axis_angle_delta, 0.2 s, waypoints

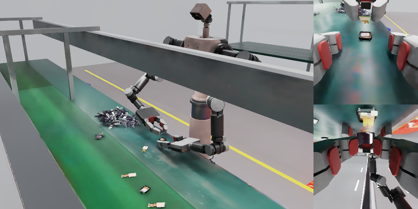R 313 9 64, -6 97 -25, -100 -6 3, 30. L 307 61 21, 7 -95 -30, -100 -7 -1, 106. Base. Camera 1099 1448 855, -43 -83 -34, -89 46 0

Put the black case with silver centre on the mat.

right position: 0.0 0.2 -0.2; rotation: 0.49 0.00 0.87 0.1; gripper: 2.9
left position: 0.4 -1.5 1.9; rotation: -0.84 -0.49 -0.23 2.4; gripper: 10.6
